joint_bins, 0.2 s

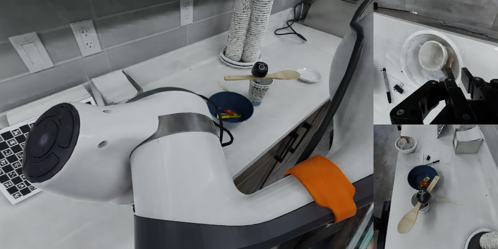R joints 51 41 8 -70 -22 94 50, 440 511 121, 9 -38 -92, -21 90 -39, 20. Camera 256 618 570, 53 -43 -73, -63 -78 1

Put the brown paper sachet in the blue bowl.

128 128 128 129 128 128 128 58
